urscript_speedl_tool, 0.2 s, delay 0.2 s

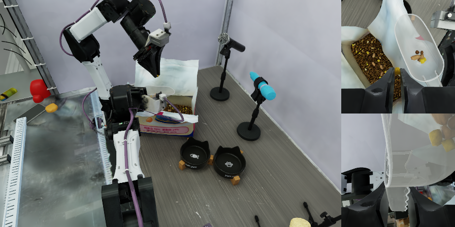R -151 528 632, 14 19 97, 11 97 -20, 26. L -49 465 651, 57 69 -45, -62 0 -78, 7. Camera 843, 0 72 70, 100 0 0

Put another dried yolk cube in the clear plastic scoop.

speedl(in_tool([0.000, 0.000, 0.000, 0.00, 0.00, 0.00]), a=5) # right
rq_move(255) # right
speedl(in_tool([-0.052, 0.035, 0.081, -0.03, 0.00, 0.04]), a=5) # left
rq_move(255) # left
